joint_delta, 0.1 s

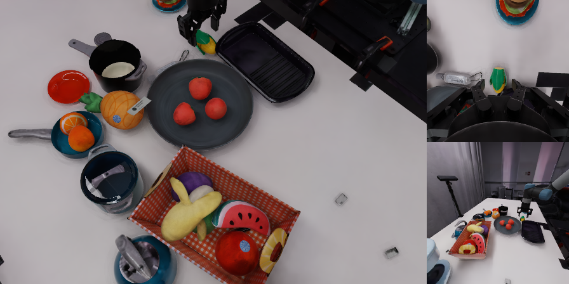R joints -218 -68 122 -144 -90 50, 469 -194 53, 0 0 -100, -100 -3 0, 66. Camera 884 314 753, -29 -34 -89, -75 66 0

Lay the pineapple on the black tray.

R500523505474501500501
